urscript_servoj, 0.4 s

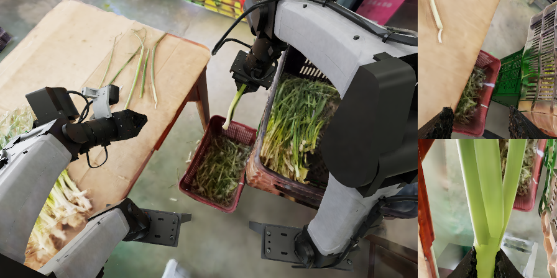R joints 21 119 101 -66 -12 38, 381 -26 147, 1 23 -97, -30 -93 -22, 15. L joints 32 67 32 -28 37 12, 264 249 140, 62 -34 -71, 1 -90 44, 45. Camera 55 5 615, 34 9 -94, 11 -99 -5
servoj([0.3678, 2.0787, 1.7602, -1.1583, -0.2088, 0.6656]) # right
rq_move(215) # right
servoj([0.5568, 1.1719, 0.5572, -0.4833, 0.6535, 0.2029]) # left
rq_move(132) # left

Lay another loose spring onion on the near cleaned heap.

servoj([0.5026, 2.0852, 1.7942, -1.0846, -0.1370, 0.8557]) # right
rq_move(255) # right
servoj([0.3410, 1.1316, 0.5178, -0.3942, 0.7415, 0.0748]) # left
rq_move(116) # left
